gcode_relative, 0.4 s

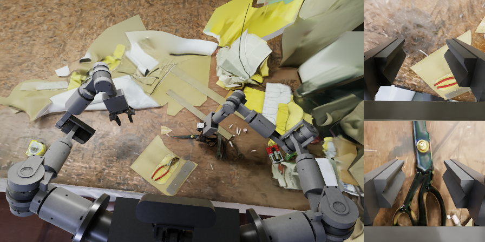R 452 -75 43, -1 30 -95, 100 0 -1, 44. L 424 300 195, -15 -10 -98, 39 -92 3, 46. Camera -42 -5 1257, 42 2 -91, 10 -100 2

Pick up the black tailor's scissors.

T1 G91 G1 X0.6 Y-2.5 Z-1.2 A0.1 B-0.4 C0.8 S45.4
T2 G91 G1 X0.0 Y0.0 Z0.0 A0.0 B0.0 C0.0 S44.8
